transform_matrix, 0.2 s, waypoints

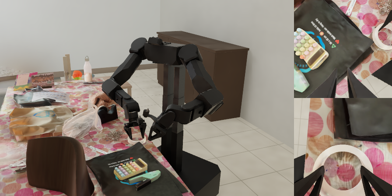R 553 167 41, 16 39 -91, 92 -40 -1, 64. L 642 342 137, 28 -50 -82, -88 -48 0, 17. Base. Camera 1558 1131 778, -70 -62 -34, -66 75 0
right matrix: 0.366 0.916 0.163 0.553 0.828 -0.401 0.392 0.167 0.424 -0.008 -0.906 0.041; gripper: 0.064
left matrix: 0.395 -0.876 0.278 0.642 -0.717 -0.483 -0.503 0.342 0.574 0.000 -0.819 0.137; gripper: 0.017
base: 0.000 0.000 0.000

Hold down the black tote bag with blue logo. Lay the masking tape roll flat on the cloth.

right matrix: 0.366 0.916 0.163 0.556 0.828 -0.401 0.392 0.166 0.424 -0.008 -0.906 0.036; gripper: 0.075
left matrix: 0.396 -0.875 0.278 0.642 -0.717 -0.484 -0.503 0.342 0.574 0.000 -0.819 0.137; gripper: 0.016
base: 0.000 0.000 -0.001
